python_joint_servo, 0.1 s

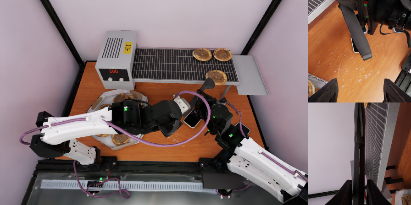R joints 41 38 23 7 29 99, 268 -182 257, 97 20 -13, -14 6 -99, 14. L joints -81 85 91 -56 -22 -18, 120 -63 307, 46 -54 -70, -80 -60 -7, 49. Camera -147 1 851, 52 2 -85, 2 -100 -2
right.servo_j([0.719, 0.662, 0.401, 0.123, 0.500, 1.720])
right.gripper.move(0.014)
left.servo_j([-1.410, 1.478, 1.589, -0.978, -0.378, -0.313])
left.gripper.move(0.049)

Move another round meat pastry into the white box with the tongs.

right.servo_j([0.847, 0.730, 0.279, 0.440, 0.798, 1.658])
right.gripper.move(0.000)
left.servo_j([-1.381, 1.552, 1.562, -0.839, -0.440, -0.428])
